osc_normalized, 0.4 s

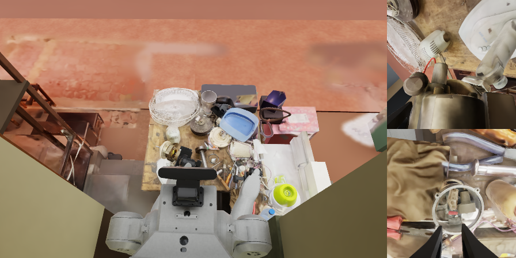R 382 -344 116, 1 7 -100, 100 -5 1, 20. L 464 70 357, 55 21 -81, -82 32 -48, 80. Camera -106 -38 1623, 51 3 -86, 2 -100 -2

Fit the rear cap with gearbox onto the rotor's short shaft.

[0.000, 0.000, 0.000, 0.000, 0.000, 0.000, 0.55, 0.011, 0.034, 0.000, 0.021, -0.021, 0.030, 0.14]
